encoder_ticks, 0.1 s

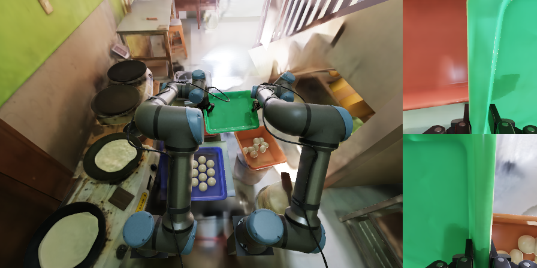R joints -99 -133 -72 -62 113 -23, 743 -379 207, 14 37 -92, 27 -91 -33, 17. L joints -98 -129 -74 -68 81 -9, 699 -41 211, -1 -16 -99, 3 -99 16, 22. Camera -122 0 1053, 62 -1 -79, -2 -100 -1
918,535,1224,1343,3335,1782,17,935,575,1212,1276,2975,1941,22

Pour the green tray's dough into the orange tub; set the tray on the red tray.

933,525,1246,1309,3327,1801,0,950,559,1238,1234,2965,1963,0
